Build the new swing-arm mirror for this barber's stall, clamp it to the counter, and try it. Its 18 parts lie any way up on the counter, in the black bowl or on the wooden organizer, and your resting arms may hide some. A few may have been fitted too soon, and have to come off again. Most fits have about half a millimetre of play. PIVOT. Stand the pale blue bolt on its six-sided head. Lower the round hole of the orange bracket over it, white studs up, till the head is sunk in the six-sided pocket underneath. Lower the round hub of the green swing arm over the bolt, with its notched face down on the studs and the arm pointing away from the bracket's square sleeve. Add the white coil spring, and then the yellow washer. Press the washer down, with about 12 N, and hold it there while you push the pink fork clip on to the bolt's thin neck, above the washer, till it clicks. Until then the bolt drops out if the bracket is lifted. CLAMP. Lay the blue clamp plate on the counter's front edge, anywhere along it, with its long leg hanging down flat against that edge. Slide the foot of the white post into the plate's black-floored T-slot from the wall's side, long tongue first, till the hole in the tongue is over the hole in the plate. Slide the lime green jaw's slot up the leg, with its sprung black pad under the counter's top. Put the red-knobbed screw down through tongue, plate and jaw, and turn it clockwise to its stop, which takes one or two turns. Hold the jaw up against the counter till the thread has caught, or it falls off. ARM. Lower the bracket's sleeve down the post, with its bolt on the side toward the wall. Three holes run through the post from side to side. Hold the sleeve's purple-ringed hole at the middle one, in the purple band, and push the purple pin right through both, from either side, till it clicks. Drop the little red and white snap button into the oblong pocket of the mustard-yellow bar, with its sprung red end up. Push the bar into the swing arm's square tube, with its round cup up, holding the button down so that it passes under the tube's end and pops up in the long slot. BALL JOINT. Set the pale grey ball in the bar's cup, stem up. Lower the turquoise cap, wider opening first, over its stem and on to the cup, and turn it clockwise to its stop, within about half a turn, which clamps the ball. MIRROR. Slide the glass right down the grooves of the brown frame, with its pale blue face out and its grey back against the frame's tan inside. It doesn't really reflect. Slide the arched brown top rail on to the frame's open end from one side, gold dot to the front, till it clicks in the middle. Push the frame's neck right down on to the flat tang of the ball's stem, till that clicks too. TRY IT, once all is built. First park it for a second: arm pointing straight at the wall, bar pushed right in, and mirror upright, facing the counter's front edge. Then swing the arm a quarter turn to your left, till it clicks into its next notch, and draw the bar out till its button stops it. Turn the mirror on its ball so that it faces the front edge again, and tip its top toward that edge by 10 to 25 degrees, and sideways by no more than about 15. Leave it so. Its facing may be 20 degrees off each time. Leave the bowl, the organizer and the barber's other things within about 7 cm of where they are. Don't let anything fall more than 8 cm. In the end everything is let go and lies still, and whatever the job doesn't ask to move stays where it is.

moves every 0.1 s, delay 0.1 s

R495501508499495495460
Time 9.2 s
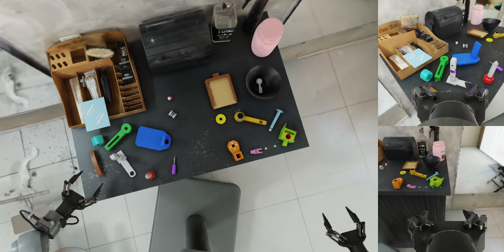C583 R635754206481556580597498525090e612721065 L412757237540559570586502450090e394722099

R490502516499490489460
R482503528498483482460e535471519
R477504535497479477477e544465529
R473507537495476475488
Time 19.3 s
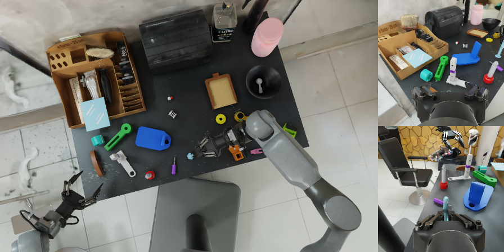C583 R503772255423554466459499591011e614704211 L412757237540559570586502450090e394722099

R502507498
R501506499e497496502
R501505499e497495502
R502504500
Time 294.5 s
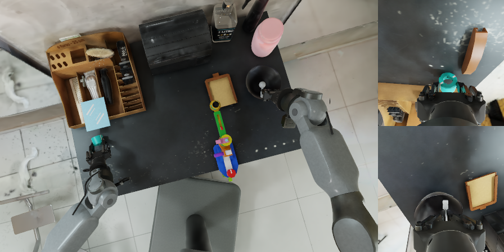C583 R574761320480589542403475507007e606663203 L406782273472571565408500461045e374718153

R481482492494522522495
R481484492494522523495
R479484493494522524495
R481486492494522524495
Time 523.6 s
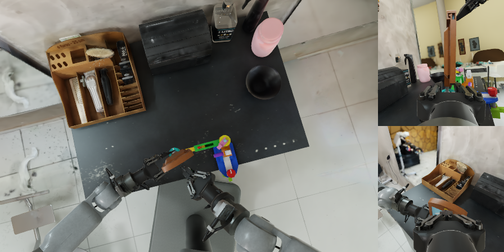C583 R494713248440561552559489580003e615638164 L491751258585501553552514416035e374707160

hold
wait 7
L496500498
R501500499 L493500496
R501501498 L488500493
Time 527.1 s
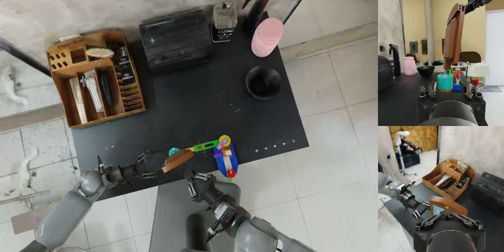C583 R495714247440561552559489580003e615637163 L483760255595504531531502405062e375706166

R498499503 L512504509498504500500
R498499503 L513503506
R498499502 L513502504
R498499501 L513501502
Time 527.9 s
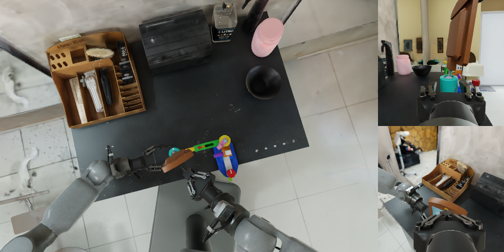C583 R494713248440561552559489580003e615637164 L491761259596504528528500404062e377705178

L502500499
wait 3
L501501498499500500493
L501501498500500500493
L500500499500500500489
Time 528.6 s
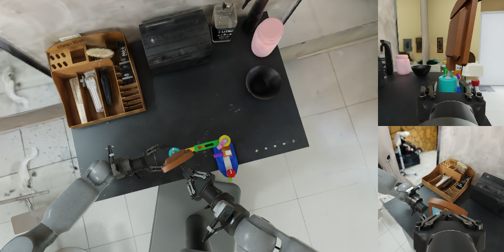C583 R494713248440561552559489580003e615637164 L491761258596504527527500404057e377705178

L500500500500500500492
L500500500500500500495
hold
hold
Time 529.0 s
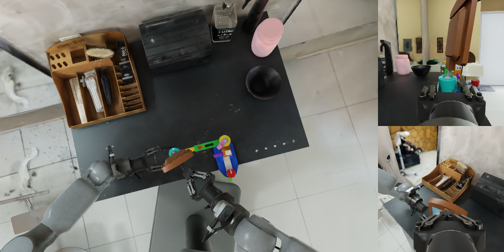C583 R494713248440561552559489580003e615637164 L491761258596504527528500404049e377705178

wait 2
L500500500500500499494
L500500500500500499494
L499501500500500500495
hold
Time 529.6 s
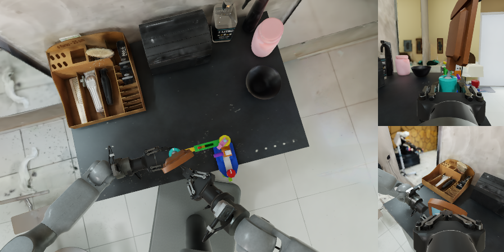C583 R494713248440561552559489580003e615637164 L491761258596503528528500404046e377705178

hold
hold
L500501500500500500485
L500500500500500500485
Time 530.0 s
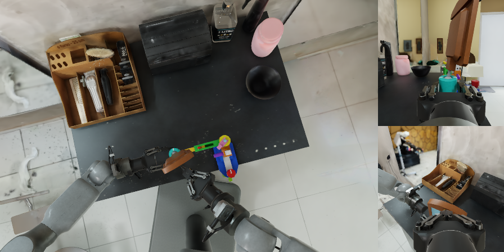C583 R494713248440561552559489580003e615637164 L491761258596503527527500404045e377705178

L500500500500500500486
hold
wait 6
L500500499500502500490
L500500499500503500490
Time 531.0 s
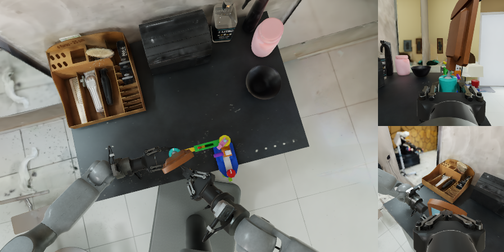C583 R494713248440561552559489580003e615637164 L491761258596503526526500404045e377705178

L499500500500503500490
L500500500500504500490
L500500500500504500490
L499500500501503500490
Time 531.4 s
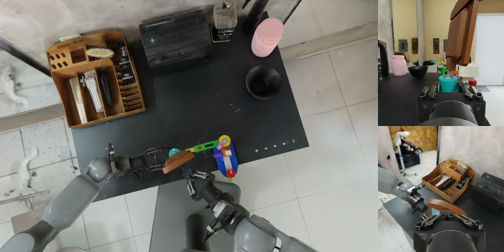C583 R494713248440561552559489580003e615637164 L491761258598503522522500402045e378705181

L499500499501503500490
hold
L499501500500503500490
L500501499500503500490
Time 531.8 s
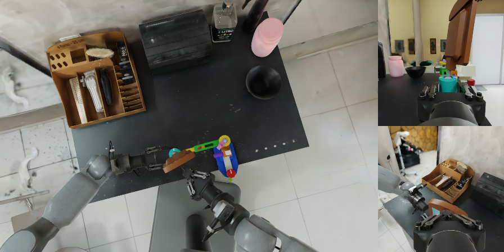C583 R494713248440561552559489580003e615637164 L491761258598503519519501402045e379705182

L500501499500503501490e501504501
L500501498500503500490
L500500500500500500490
L500500500
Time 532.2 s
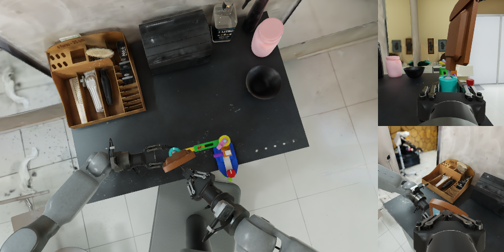C583 R494713248440561552559489580003e615637164 L491761259598503517517501401045e379706183

hold
hold
hold
L500499499500501500505
hold
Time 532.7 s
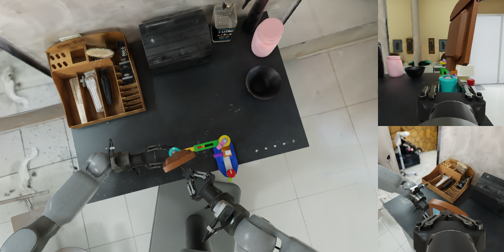C583 R494713248440561552559489580003e615637164 L491761258598503517517501401045e379706183

hold
hold
hold
L500500500500501500514
hold
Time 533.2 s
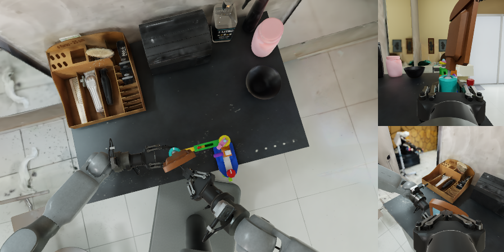C583 R494713248440561552559489580003e615637164 L491761258599504516516501401048e379706183

hold
L501499501500500499492
L501499500500500500490
L500500500500500500493
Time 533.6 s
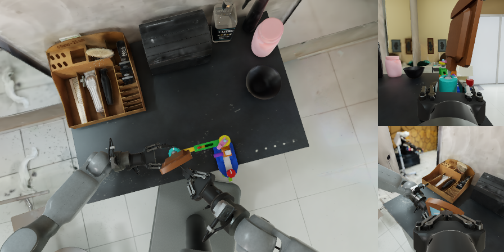C583 R494713248440561552559489580003e615637164 L491761258599504516516500401050e379706183

hold
hold
hold
hold
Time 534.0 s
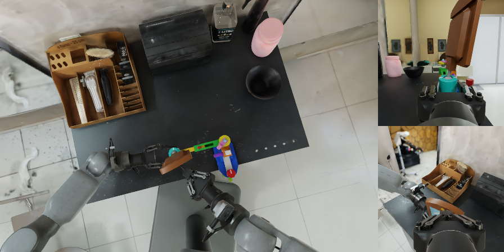C583 R494713248440561552559489580003e615637164 L491761258599503516516501401049e379706183

L500500500500500500511
L500500500500500500511
L500500500500500500508
hold
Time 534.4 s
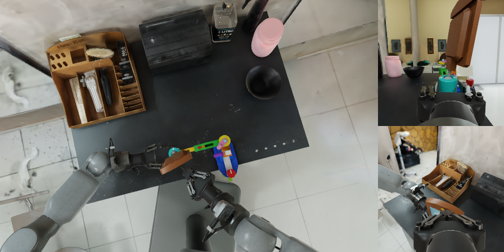C583 R494713248440561552559489580003e615637164 L491761258599503516516501401059e379706183

hold
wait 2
L496500499
L492500499
L485500499
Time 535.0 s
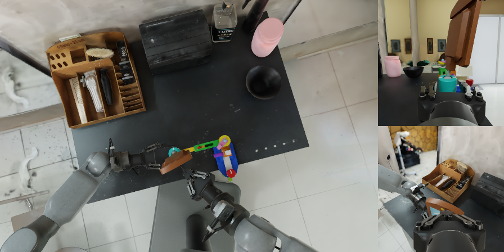C583 R494713248440561552559489580003e615637164 L490761258599503516516500401059e379706182

L482499498
L480497496502496500500
L481496495503494501500
L486494489505489501500
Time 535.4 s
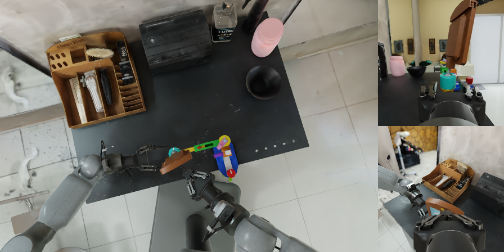C583 R494713248440561552559489580003e615637164 L482761256598504521521503402059e376706173

L490491487508486501500
L492488483508485501500
L493488484508485501500
L496490486506489500500
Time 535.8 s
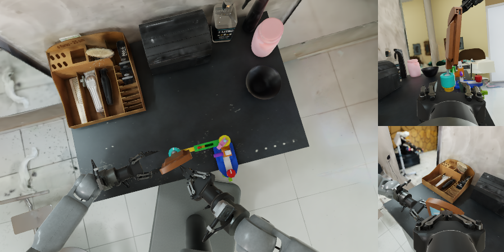C583 R494713248440561552559489580003e615637164 L476758253590503543542515411059e374707155

L499493489503493499500
L500496494502497500500
L501499496
hold
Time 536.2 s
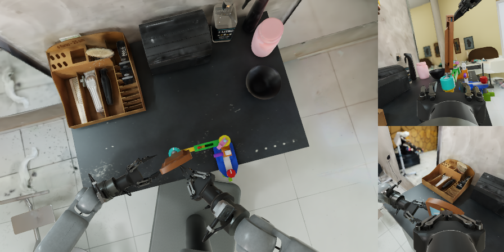C583 R494713248440561552559489580003e615637164 L475756250587501548547518414059e374707146

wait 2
R500500501
R499500502
R499500503
R499500504
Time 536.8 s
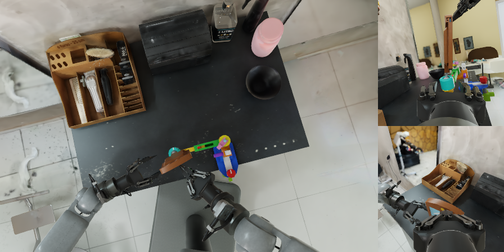C583 R494713248440561552559489580003e614637164 L476756250588501548547518414059e374707146

R499500504
R500500504
R501500504
R502500505
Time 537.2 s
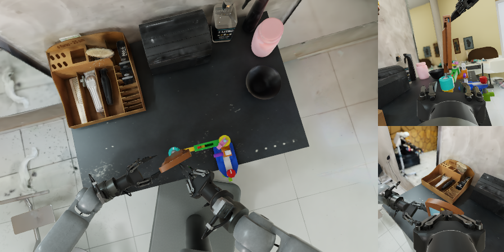C583 R494713250440561552559489580003e614637165 L476756250588501548547518414059e374707146

R503500505
R503500505
R503500504
R503501504
